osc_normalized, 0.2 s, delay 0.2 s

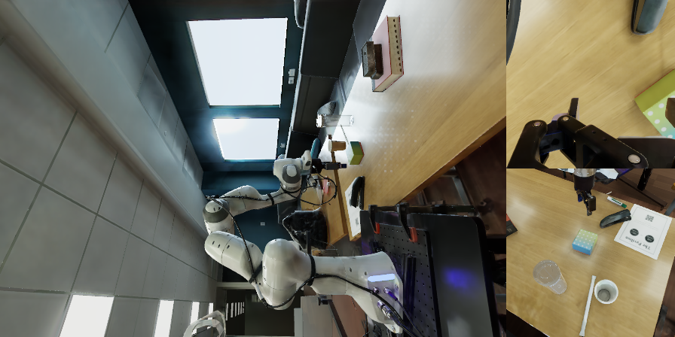R 423 377 119, 2 0 -100, 26 97 1, 88. Camera 207 -832 514, 16 99 4, 0 4 -100

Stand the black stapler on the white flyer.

[-0.111, 0.085, -0.009, 0.000, 0.006, -0.015, -1.00]
